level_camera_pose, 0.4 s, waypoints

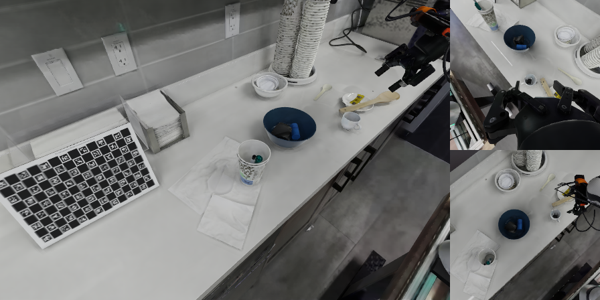R 500 380 635, -57 82 0, 0 0 100, 87. Camera 567, 0 74 67, 100 0 0
R625595409443582500500500600087

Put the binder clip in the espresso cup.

R625595408443582500501500600088
